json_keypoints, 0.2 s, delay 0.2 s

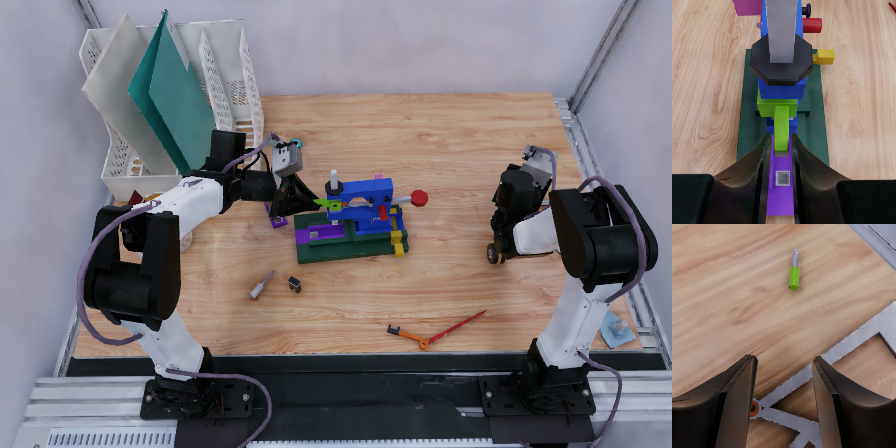R 428 -361 49, 81 -50 -30, -52 -85 2, 39. L 339 94 146, 9 -96 -27, -99 -10 1, 10. Camera -200 51 920, 53 0 -85, -1 -100 -1
{"right": {"points": [330.9, -301.0, 84.7, 443.7, -335.7, 47.8, 412.9, -386.5, 49.3]}, "left": {"points": [327.7, 209.1, 178.8, 324.0, 92.6, 146.6, 353.7, 95.6, 146.2]}}

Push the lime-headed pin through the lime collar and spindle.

{"right": {"points": [360.7, -320.4, 75.2, 471.6, -359.5, 37.2, 438.1, -409.0, 37.4]}, "left": {"points": [327.4, 209.0, 178.9, 328.6, 93.0, 146.7, 348.5, 95.0, 146.4]}}
